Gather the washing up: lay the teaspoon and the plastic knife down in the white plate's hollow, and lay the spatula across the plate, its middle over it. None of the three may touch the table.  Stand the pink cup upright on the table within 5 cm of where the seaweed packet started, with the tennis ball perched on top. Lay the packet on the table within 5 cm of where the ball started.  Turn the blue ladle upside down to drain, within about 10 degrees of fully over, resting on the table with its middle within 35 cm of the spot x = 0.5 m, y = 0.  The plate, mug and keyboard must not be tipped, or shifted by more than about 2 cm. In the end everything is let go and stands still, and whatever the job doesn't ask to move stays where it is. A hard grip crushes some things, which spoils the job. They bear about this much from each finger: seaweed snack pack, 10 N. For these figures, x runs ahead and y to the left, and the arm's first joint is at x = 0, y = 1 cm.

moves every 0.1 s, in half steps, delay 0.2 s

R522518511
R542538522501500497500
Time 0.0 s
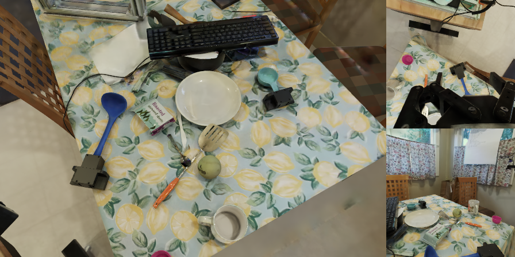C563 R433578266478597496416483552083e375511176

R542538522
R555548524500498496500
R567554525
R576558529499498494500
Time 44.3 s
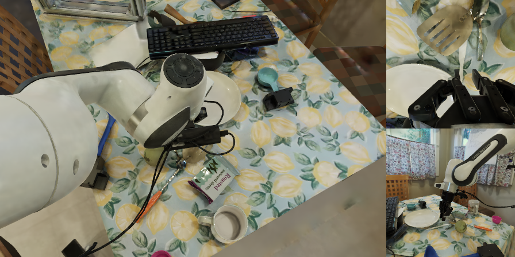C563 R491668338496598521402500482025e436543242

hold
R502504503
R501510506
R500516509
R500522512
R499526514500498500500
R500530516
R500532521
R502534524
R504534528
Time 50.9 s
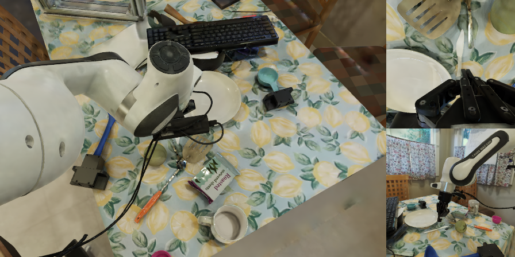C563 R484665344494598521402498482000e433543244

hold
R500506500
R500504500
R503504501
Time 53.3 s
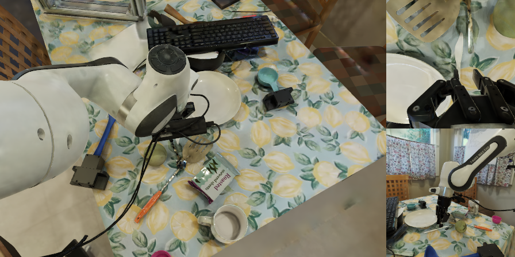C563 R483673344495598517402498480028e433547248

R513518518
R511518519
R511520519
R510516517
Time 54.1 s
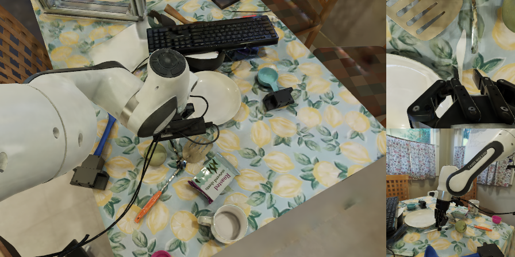C563 R483677346495598517402498480028e434550250

R512502509
R509504509
R506504506
R502502503
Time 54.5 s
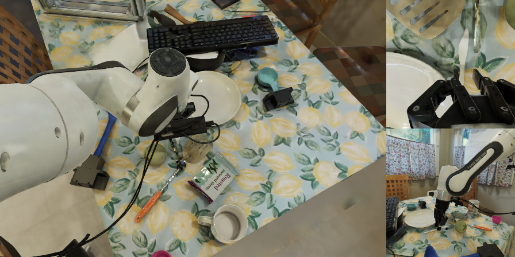C563 R484677347496598517402500480028e434551250

hold
hold
hold
hold
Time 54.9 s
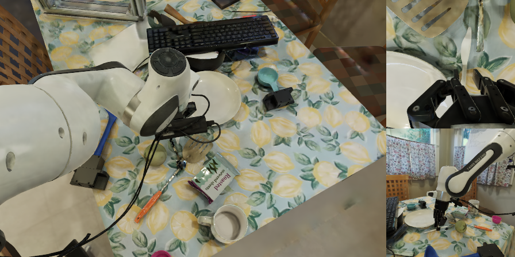C563 R484678348497598517402500480028e434552251

R500502500
R499506503
R499510503
R499514503
R501516502
R501516502
R503516501
R503518501
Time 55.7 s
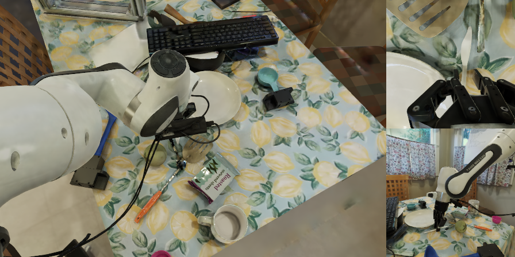C563 R484679348496598517402500480028e434553251

R503522501
R500500500
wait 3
R500500500500500500472
R500500500500500500472
R499500498500500500475
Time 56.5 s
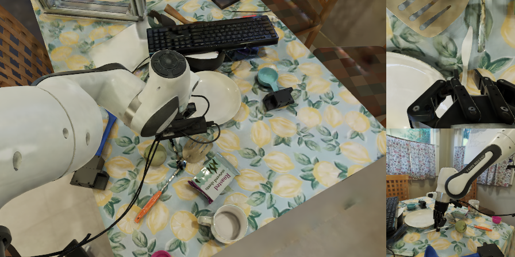C563 R484679348497598517402500480020e434553251

R499502498500500500485
R501502497500500500492
R501502497500500500492
R501502497500500500492
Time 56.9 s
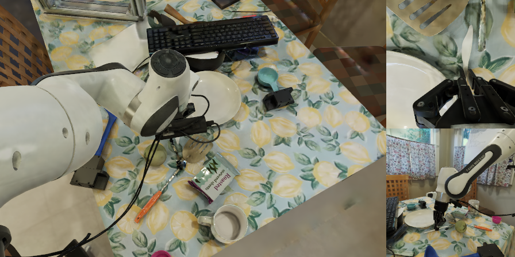C563 R484679348497598517402500480008e434552251

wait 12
R498490497
R495478496
R494456497
R494434497
R491414496
R489404492
R484422488
R483444486
R481466486496500505492
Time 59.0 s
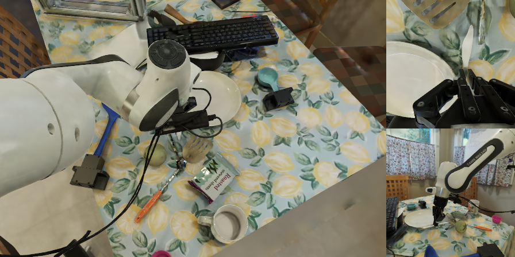C563 R486670350499598519402502480008e433549250

R481478487496500505492
R484480488496500505492
R485478490
R486478492
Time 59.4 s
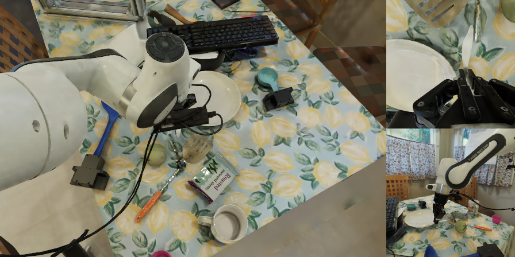C563 R485668349498598518402502480008e432546249

R490482494
R492490498
R494496501
R495502503
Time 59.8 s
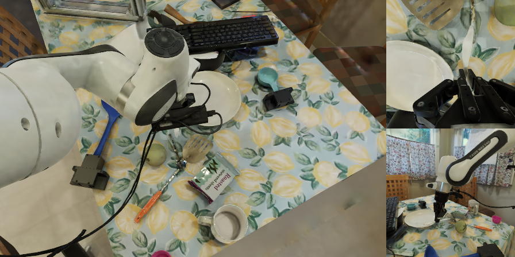C563 R484665347497599516402501480008e431545248

R497504504
R499504503
R502502503
R502502503
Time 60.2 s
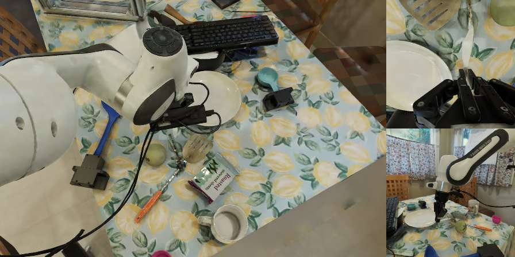C563 R483665347497599516402500480008e431544247

R502502503
R502502503
R502502503
R502502503
R502502503
R502502503
R502502503
R502502503
R502502503
R502502503
R514496513502516503492
R523490521503532505492
R535486529504544507492
R541486532501550506492
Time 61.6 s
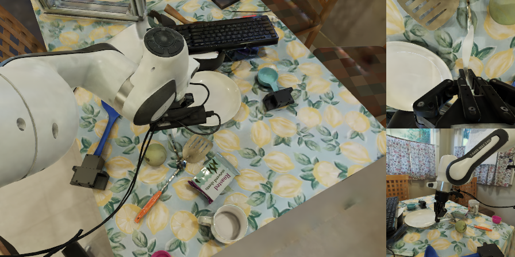C563 R484664349496598519401498489008e432545248

R543488531499552507492
R543490531498554508492
R539492533499554507492
R538494536499554507492
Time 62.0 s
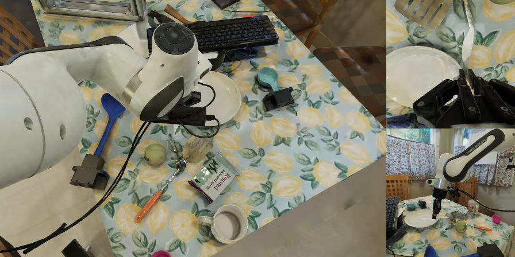C563 R489662352497598522401494511008e432547249

R537496537501554506492
R538498536501554506493
R538500536501554506492
R541502537501554506492
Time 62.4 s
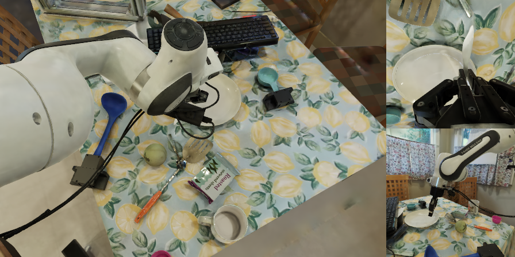C563 R495660357499597525408489538008e433551251

R539504538502554503493
R539506538502554503493
R539508538502556503492
R541508541504556503493
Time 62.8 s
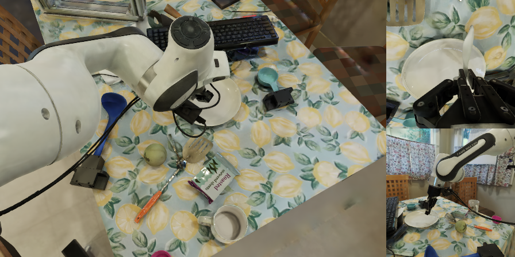C563 R500661360502596527422484561008e433555254

R544512542504554500493
R545514544506554499493
R543516545508554498493
R542518543507554496493
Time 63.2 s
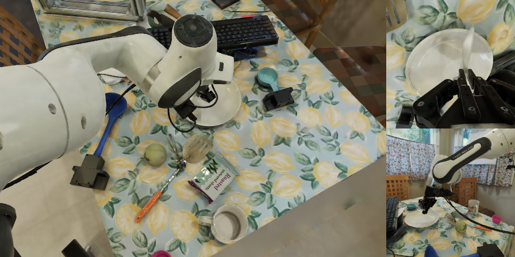C563 R505662365506596529443480579008e432561257

R539524540505550497493
R536528539504542495493
R528522533504530495493
R520524528502516495493
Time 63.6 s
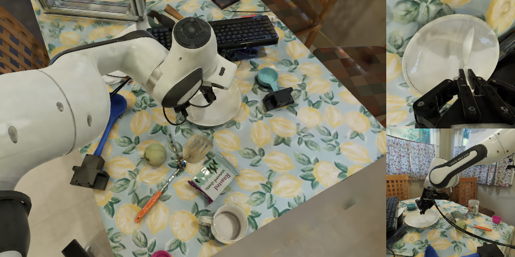C563 R510666368512595529465477591008e432568260

R513522520502508495493
R512520516500504496493
R510518513499504494493
R509512511499502494493
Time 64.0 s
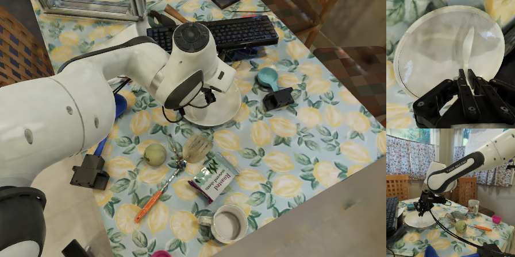C563 R512670370514594530470475592008e432574262

R507512512499502494493
R507512512
R506512510
R506510510
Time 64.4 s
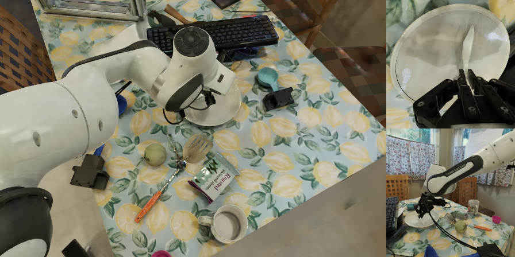C563 R512673370514594529471476592008e432576262

R508504509
R505500509
R505500509
R505500509
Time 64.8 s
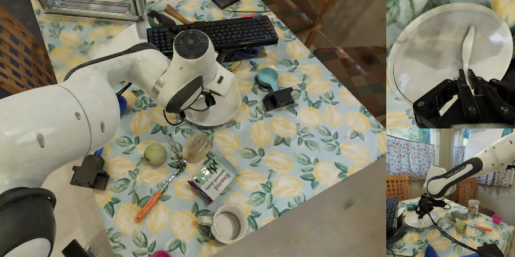C563 R512674371515594530471476592008e432578262

R505500509
R504498507
R501498506
hold
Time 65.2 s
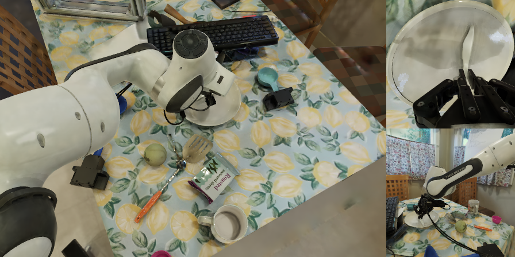C563 R513674371516594529471476593008e432579262

hold
hold
R500500496
R500500496
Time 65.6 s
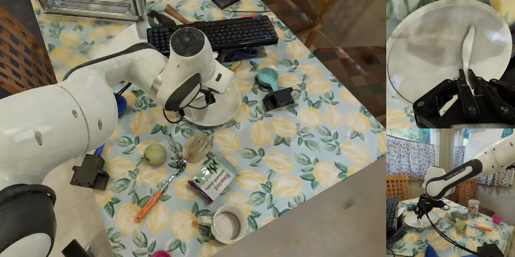C563 R513674372518594529471477593008e431580263

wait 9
R499498498501500502514
R499498498501500502510
R497498499501500502509
R497498499500500500507
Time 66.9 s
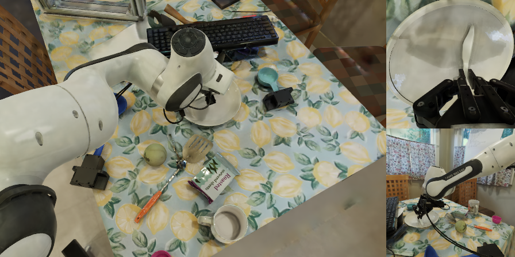C563 R513674372517594529471477593010e431580263

R497498502
R497498502
R497498502
R497498502
